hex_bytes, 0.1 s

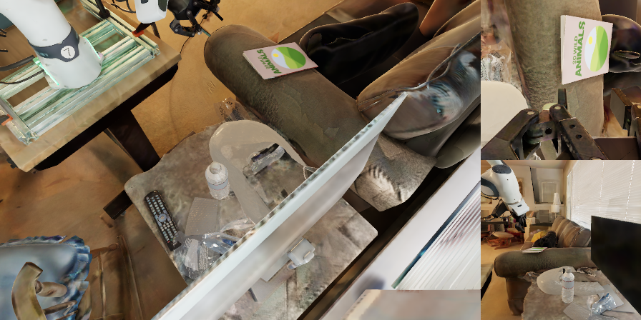R -72 439 614, 51 79 33, 67 -61 42, 46. Camera 814, 0 89 45, 100 0 0

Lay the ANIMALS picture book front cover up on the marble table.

8107F289279A7EC7FF8B1
